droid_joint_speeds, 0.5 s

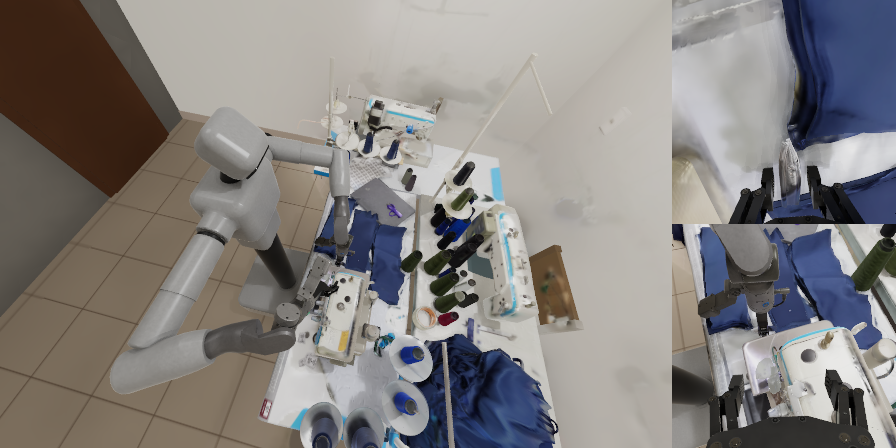R joints -23 92 28 -118 58 31 57, 347 -193 355, 20 71 -68, 96 -27 0, 72. L joints -78 13 115 -81 22 -26 -58, 360 12 13, -3 0 -100, 22 97 0, 30. Camera 434 -430 1129, -11 50 -86, 98 22 0

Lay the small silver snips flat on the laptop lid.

[0.00, 0.00, 0.00, 0.00, 0.00, 0.00, 0.00, 0.01, 0.01, 0.00, 0.01, 0.01, 0.02, 0.00, 0.02, 0.83]
